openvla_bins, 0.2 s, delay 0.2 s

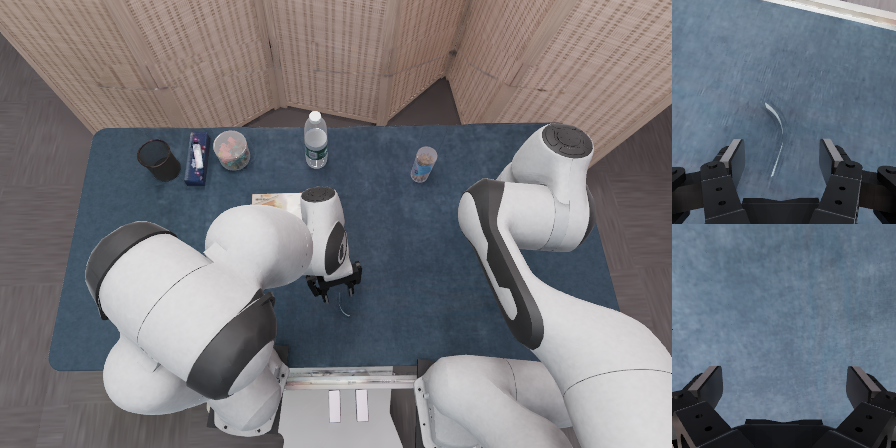R 317 10 877, -1 39 92, -10 92 -39, 85. L 5 178 1048, 12 73 68, -96 26 -11, 53. Camera 1109, 1 -35 -94

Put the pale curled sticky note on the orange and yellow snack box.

128 128 128 128 128 128 255 128 128 128 128 128 128 157
